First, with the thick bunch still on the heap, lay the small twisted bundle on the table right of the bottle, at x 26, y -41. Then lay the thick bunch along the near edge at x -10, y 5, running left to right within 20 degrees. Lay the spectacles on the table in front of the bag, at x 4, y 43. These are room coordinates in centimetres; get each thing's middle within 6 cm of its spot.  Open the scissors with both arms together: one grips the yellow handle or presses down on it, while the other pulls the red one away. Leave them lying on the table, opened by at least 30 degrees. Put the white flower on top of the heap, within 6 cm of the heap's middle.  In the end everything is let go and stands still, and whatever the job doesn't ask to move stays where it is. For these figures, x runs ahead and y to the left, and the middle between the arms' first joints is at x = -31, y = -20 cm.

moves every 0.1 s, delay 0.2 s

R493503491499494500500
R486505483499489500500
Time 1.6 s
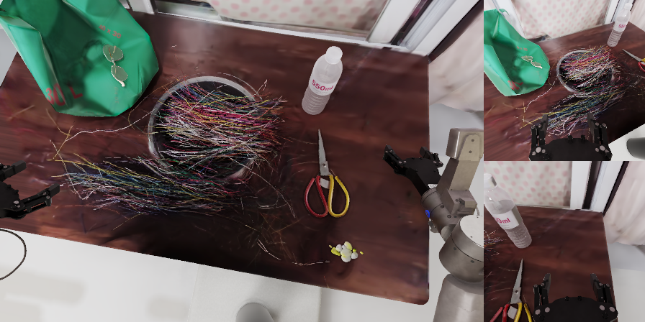C572 R595656312502557582600501497070e589651184 L418627287541559569586501449071e413609165

R479510470498482499500
R471514461496476498500
R470517455496474497500
R469517455496473497500
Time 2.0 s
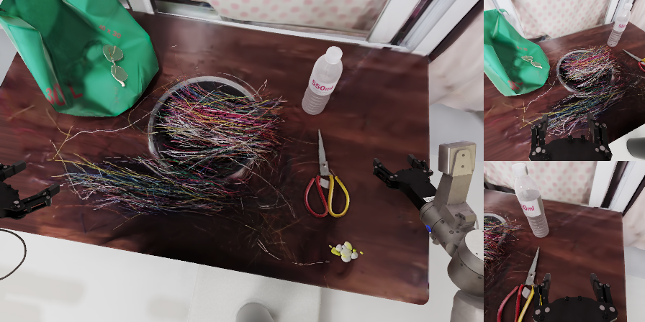C572 R584659302481559578597502523070e599646175 L418627287541559569586501449071e413609165

R469519454496473497492
R469518455497472497492
R469520454496472496489
R468521454496473496493
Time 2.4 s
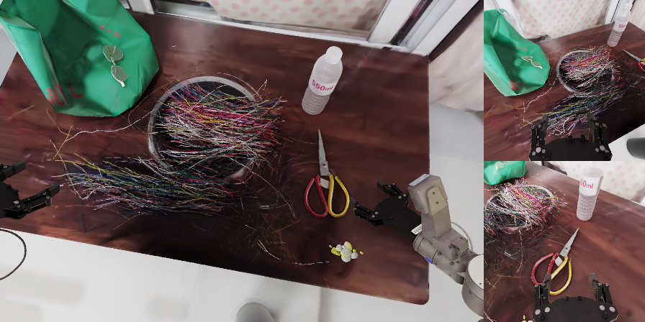C572 R569664285453562562580501560064e614634166 L418627287541559569586501449071e413609165

R467520454497473496488
R467519454497473496491
R468519456498473496485
R469518459499473497489
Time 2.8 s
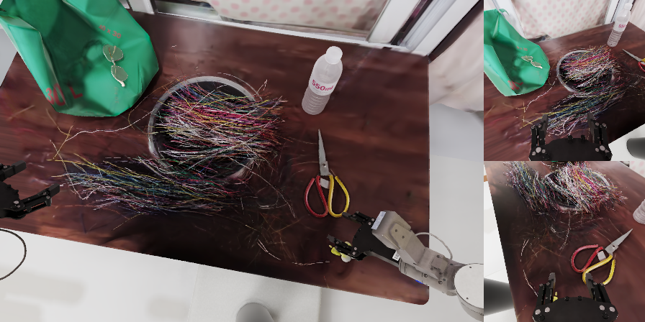C572 R554672266436568537550500586050e624625166 L418627287541559569586501449071e413609165

R476514467499479497488
R482510477500485498493
R490504489500492499500
R498502497
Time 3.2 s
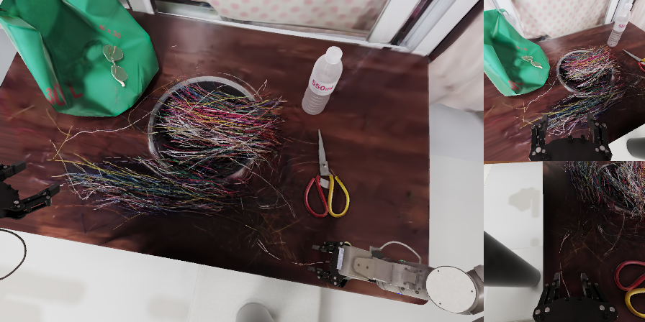C572 R543678252431570515521500598034e629623172 L418627287541559569586501449071e413609165

R501500501
hold
hold
R495506501500500500495
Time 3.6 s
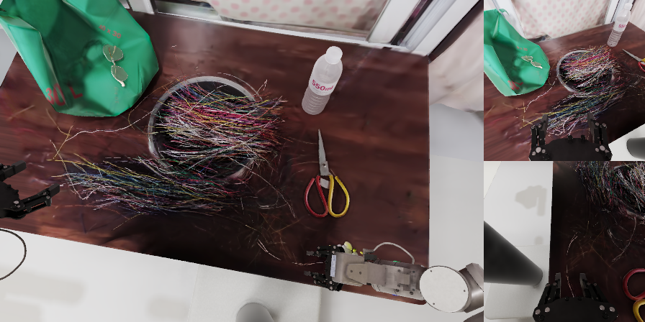C572 R542678252431571513519500598034e628624173 L418627287541559569586501449071e413609165

R488511501500500500495
R483513501500500501492
R481513502500500501494
R482512502500500501492
R483511502500500501495
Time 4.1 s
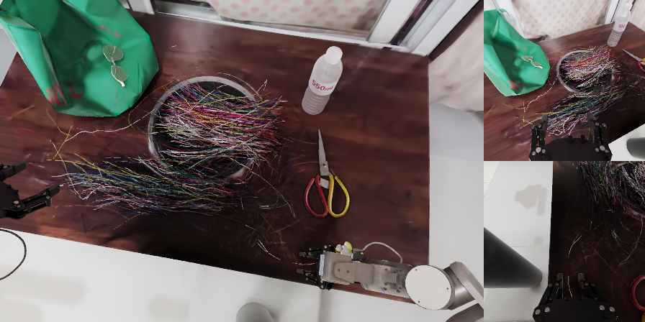C572 R537684252431571513519500598025e626628175 L418627287541559569586501449071e413609165

R490509502
R494507501
R498504501
hold
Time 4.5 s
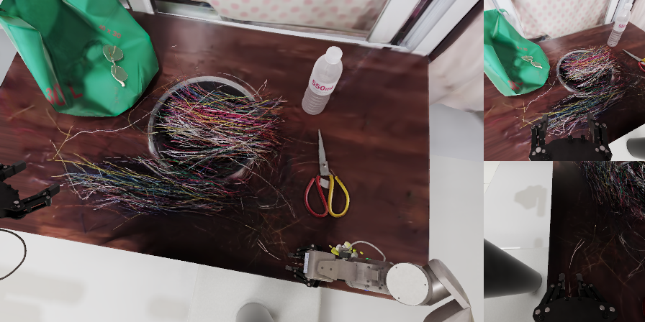C572 R533688253430571513519500598021e623632176 L418627287541559569586501449071e413609165

hold
hold
R499503501500500500489
R499506501500500500489
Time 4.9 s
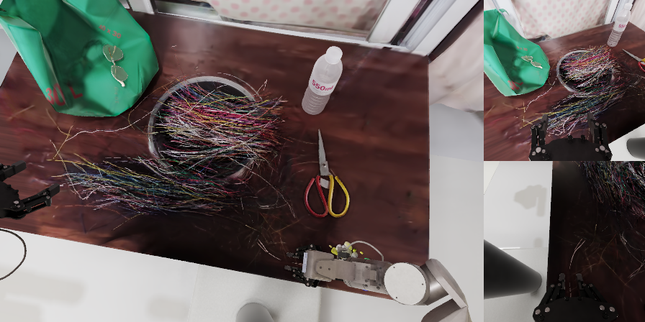C572 R533688253430571513519500598021e622632176 L418627287541559569586501449071e413609165

R500505500500500500483
R501503498499500499489
R501502498
R501502498
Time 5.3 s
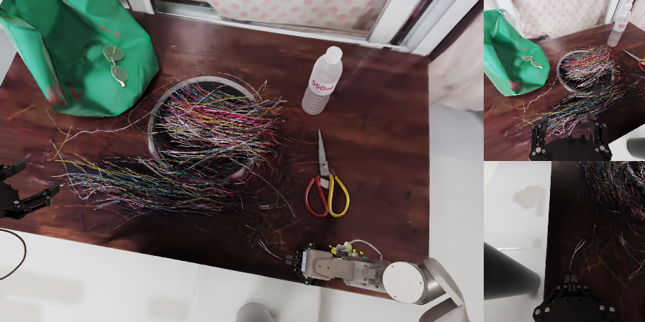C572 R532689254430570514519499598003e622633177 L418627287541559569586501449071e413609165

R501502498
R501495498
R501488498
R500481500
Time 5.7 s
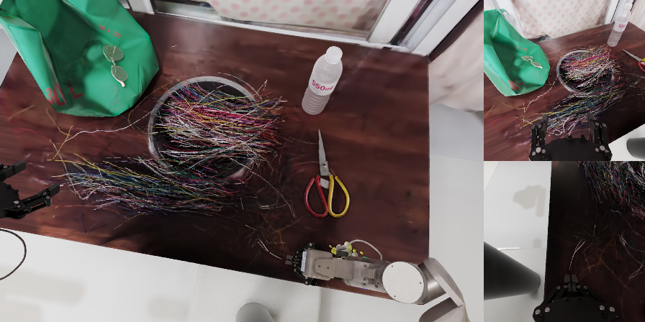C572 R532688253431571513519501598003e622633177 L418627287541559569586501449071e413609165

R499479501
R500487502
R500494502
R500497501
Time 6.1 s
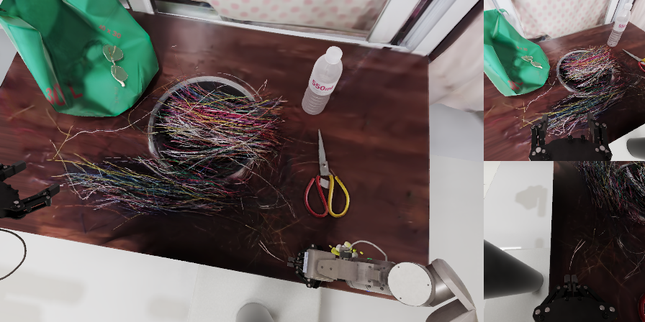C572 R532682253431571513519501598003e623632177 L418627287541559569586501449071e413609165

R500498501
R500498501
R500498501
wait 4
R506499512501503500497
R513499524501506500497
R524499543500511500498
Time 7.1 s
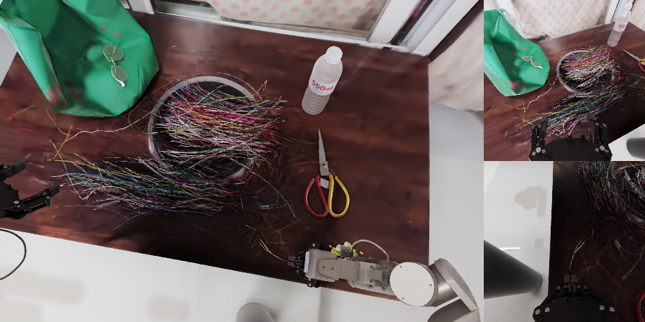C572 R533682254431571514520500598003e623632178 L418627287541559569586501449071e413609165

R530499555500514500498
R534498562501515500498
R534497562501515500498
R534498562500515500498
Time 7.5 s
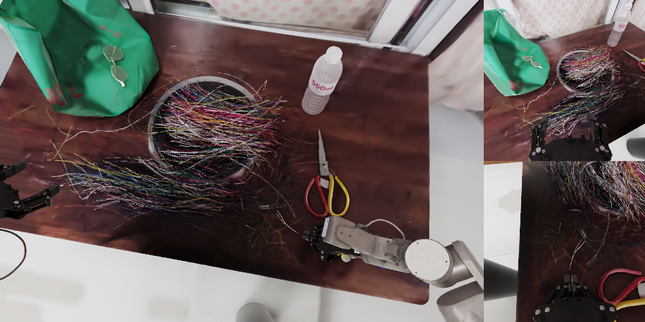C572 R545681273434571526537500593003e622634183 L418627287541559569586501449071e413609165

R533498562500515500498
R534498563501515500497
R534498563501515500497
R534499562500515501497
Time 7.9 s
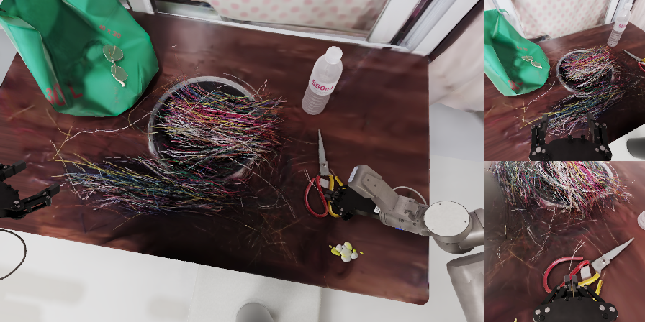C572 R560681297441571539556500583003e618638194 L418627287541559569586501449071e413609165

R533499563501515501498
R534500563501516500497
R533500561500516500497
R526504550500512500498
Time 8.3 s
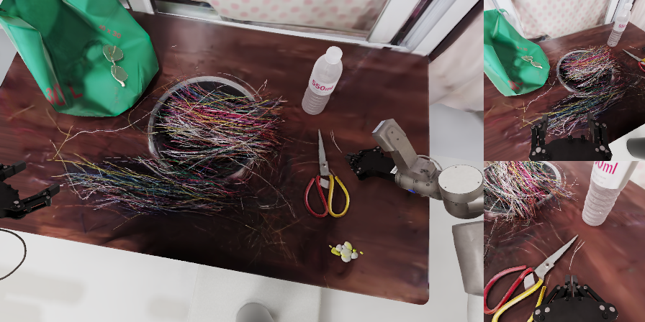C572 R575682322451570552573500569003e614639207 L418627287541559569586501449071e413609165

R519508540500509500498
R509513521500505500498
R501514506
R499511499500500500514
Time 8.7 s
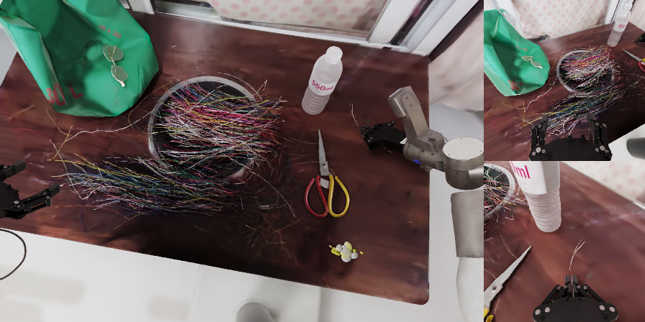C572 R585684338459570558581499558003e610639217 L418627287541559569586501449071e413609165

R499506498499499500514
R498503499499499500511
hold
hold
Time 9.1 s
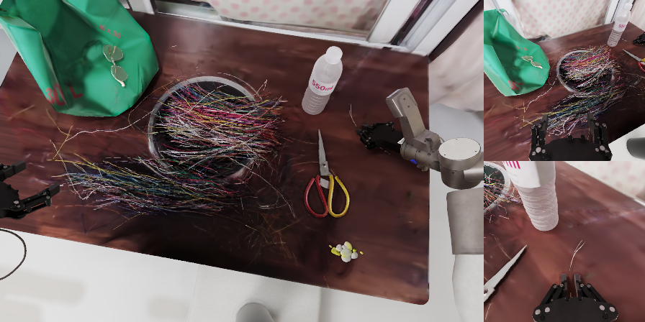C572 R584687337459570558581500558015e610639218 L418627287541559569586501449071e412609165

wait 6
R502487498499497501500 L509507509
R503475497497494501500 L518513519501501500500
R509470494494486500505 L533521531502503499500
R510473489491478501505 L541528540503503499500
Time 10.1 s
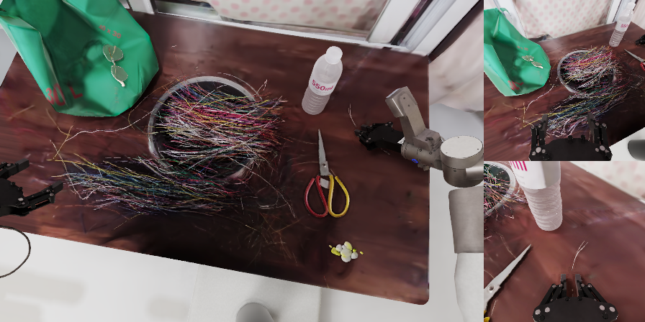C572 R584683336455572554578503562016e612635222 L421629291541559570586501449071e411611168

R518475490490477500507 L547531543503504499500
R518476491490477500505 L549531544503505499500
R514479494492482500505e515445535 L549531545502504498500
R514484497494488498500 L547532545502504498500
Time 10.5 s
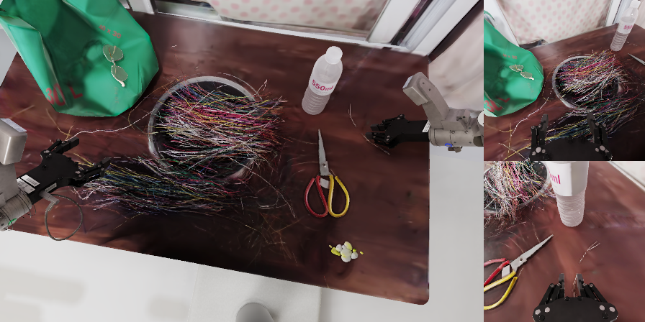C572 R586674329438575523551516585024e619622232 L438641307543556571584503446071e407617180

R515494498497494496500 L548531545502505499500
R511498501499499496500 L547531544502505500500
R502500500e503490502 L547530545500510502500
Re504490502 L548529545497515503500
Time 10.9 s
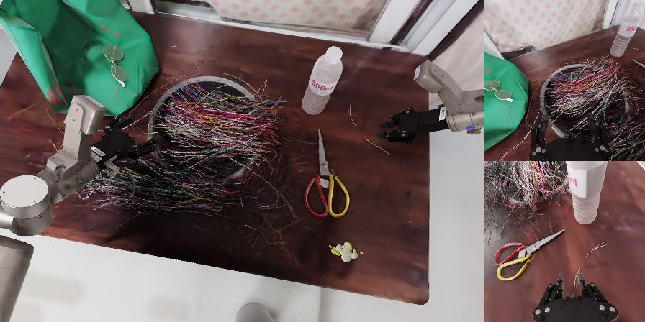C572 R590670328437577512542520589026e622607241 L457655325547553571582504442071e403623201

R504501499 L542522543495521507490
R502499500 L538517539494524510490
L528510535495524512488
L525506529494524512493
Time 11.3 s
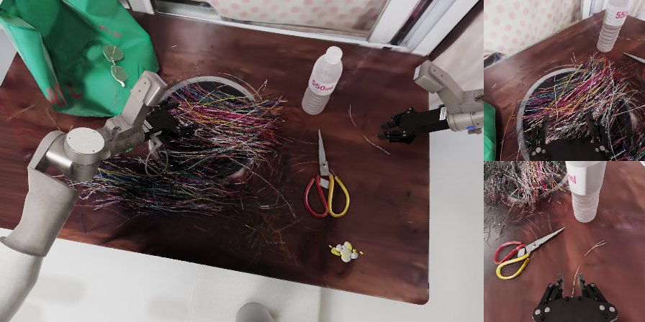C572 R590670328438577512542520589026e623605241 L475667340560563550561505421062e405624229

L521502524496524512491
Re503490502 L520500522497524512493
Re503489503 L517500518498523513490
R504501499 L516498517499523513493
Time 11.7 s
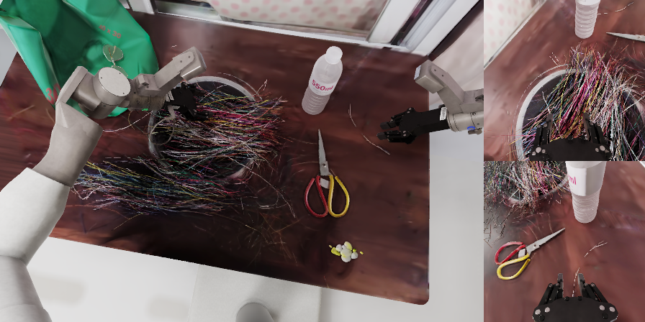C572 R589670328437576512542521588026e623604241 L485671347560577522527507404051e415619254

L512499513500518510493
L509498511500512508500e520478526
L503500506500506505500e508484514
L500499503
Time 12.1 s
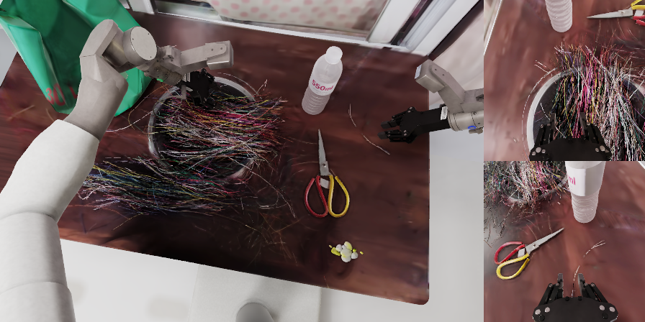C572 R590670328438577512542520589026e624602241 L490671351552585507499509400042e426612268

hold
hold
hold
hold
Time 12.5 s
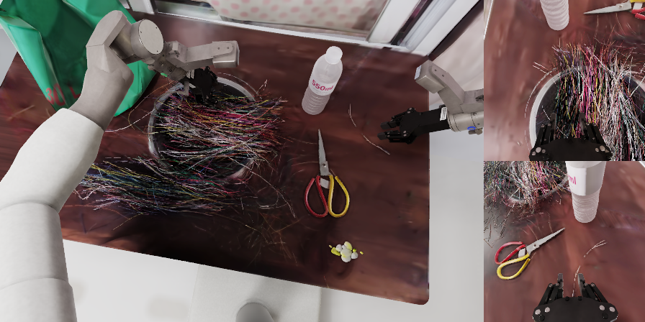C572 R590670328438577512542520589026e624602241 L491671352550586506497509400042e428609271

L503507501
L506515501
L508520499499499499500
L508521498
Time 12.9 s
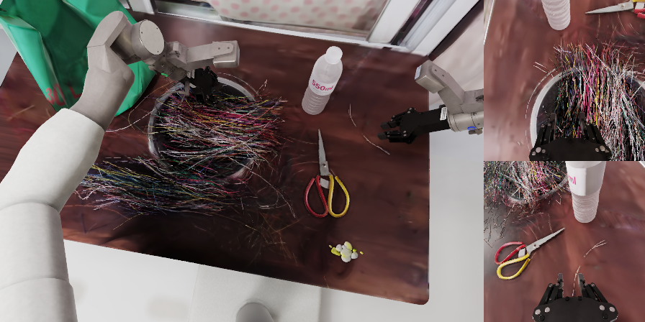C572 R590670328438577512542520589026e624602241 L492673353550586507497510400042e429610271

L505516498e502500501
L503512499e500496502
L498507501500500501485
L498504501500500501485
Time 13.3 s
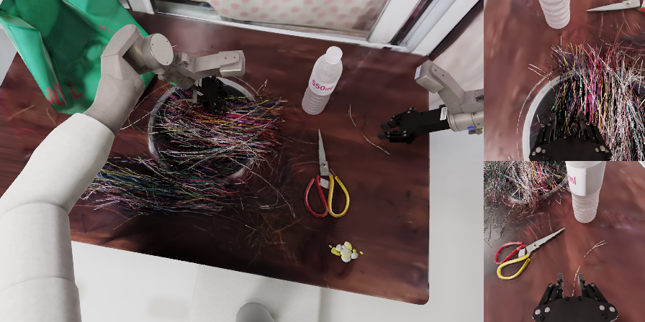C572 R590670328438577512542520589026e624602241 L494680352551586506498509400042e430611271

L500502500501500500476
L501503500501500500483
L500503499500500500478
L500502499499500500485
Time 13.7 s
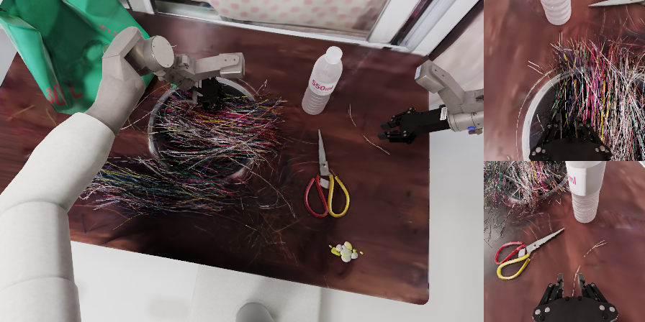C572 R590670328438577512542520589026e624602241 L494681352551586507499509400015e430611271

L500501499500500500488
L501500500500500500488
L500501500500500500488e499496502
L499489498
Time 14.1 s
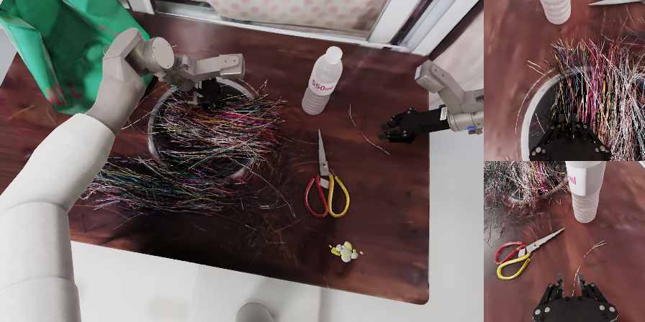C572 R590670328438577512542520589026e624602241 L494681352551586507499509400013e430611271

L497476496
L500467495
L501466494
L501480496
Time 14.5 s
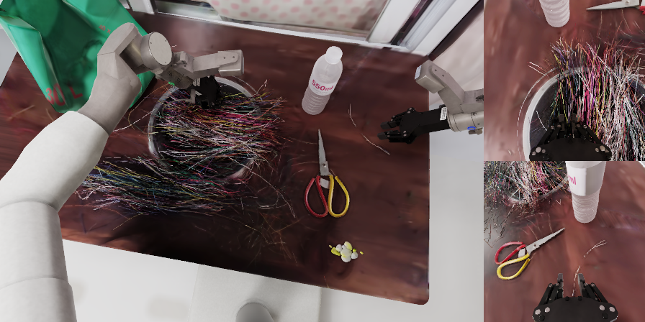C572 R590670328438577512542520589026e624602241 L493674351550586507499509400013e427608271

L502493499
hold
hold
hold
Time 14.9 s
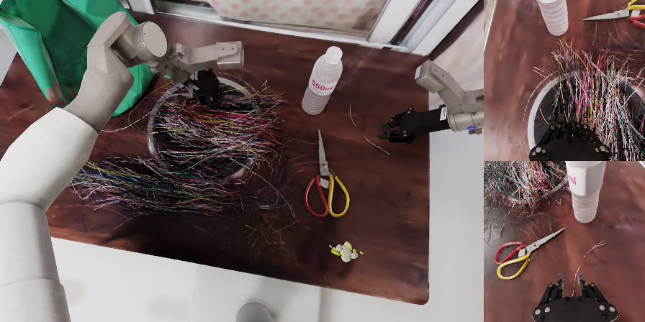C572 R590670328438577512542520589026e624602241 L493669350550586507499509400013e424606270

hold
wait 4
L495500486500501500490
L491501472500502500490
L484504452499503500490
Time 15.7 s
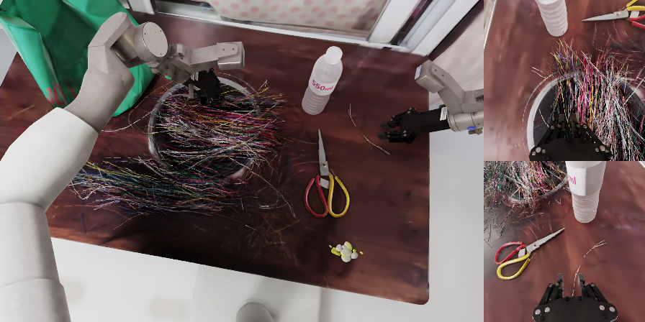C572 R590670328438577512542520589026e624602241 L493668348551586507498509400012e421606268

L481504438499504500490
L477505432500505501490
L478505430500506501490
L478505429499505501490
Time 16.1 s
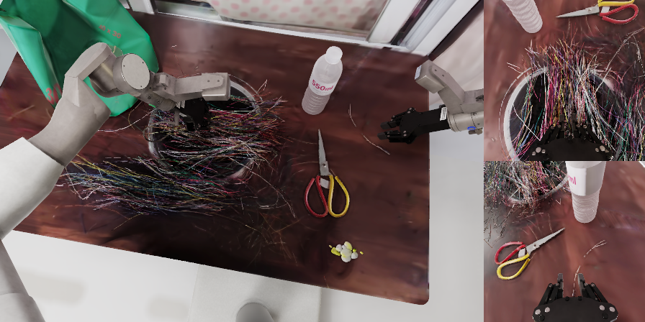C572 R590670328438577512542520589026e624602241 L485669326551586505493509401012e406603254

L477506428499505501490
L477509429500505501490
L477513429499505501490
L478520428498505501490
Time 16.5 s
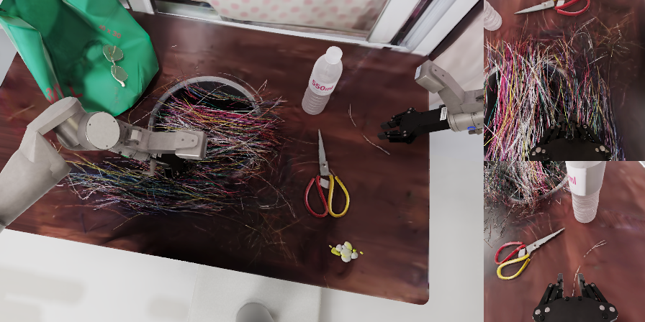C572 R590670328438577512542520589026e624602241 L475671299551586503487511401013e393592236

L478524430498505501490
L481526440498504501490
L485526452498503501490
L492523472
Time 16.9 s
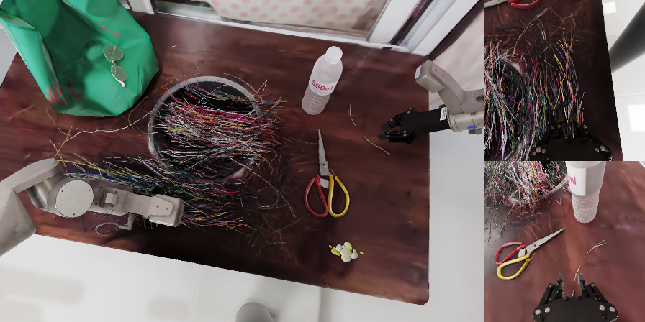C572 R590670328438577512542520589026e624602241 L466679274551586499480511403013e388578223

L497520489e500503507
L499511498499500499524e500504507
L499505498499500500524
L499502499500500500518
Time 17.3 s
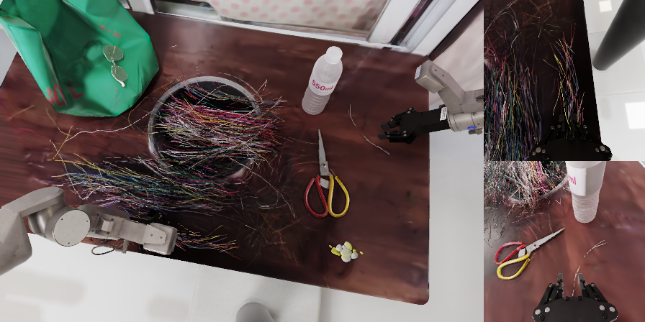C572 R590670328438577512542520589026e624602241 L464686267551586497479509403017e388575222

L500501500
hold
hold
hold
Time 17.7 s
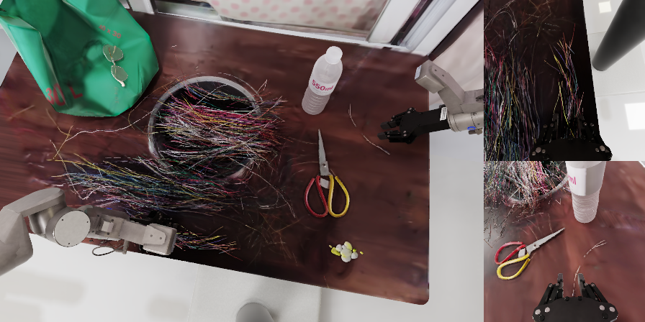C572 R590670328438577512542520589026e624602241 L464686267551586497479509403035e388575222

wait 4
L500485500
L500470501500499500500
L494459519500489500500
L487457533500480500500
L481470543501475501506
